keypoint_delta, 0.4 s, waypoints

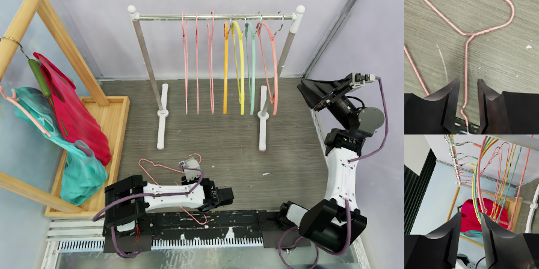R 306 510 431, -59 -22 78, 6 95 31, 31. L -28 886 225, -27 72 64, 92 -1 40, 28. Camera 947, 1 89 46, 100 -1 0

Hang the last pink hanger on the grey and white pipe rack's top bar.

R500500500499496499500504501 L495547499496499498504498502
